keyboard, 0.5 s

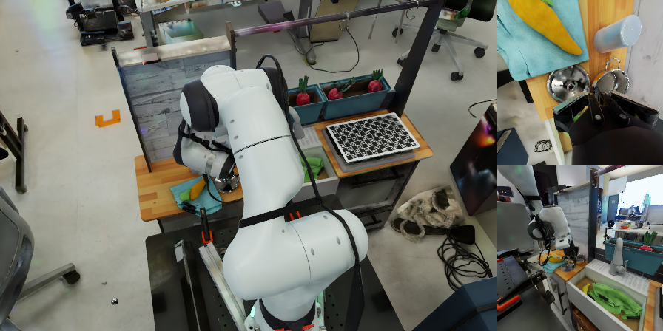R -78 1138 889, -5 95 30, -19 -30 93, 6. Camera 1166, 0 79 62, 100 0 0

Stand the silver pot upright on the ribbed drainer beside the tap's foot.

> d67 r8 s12 q10 x6
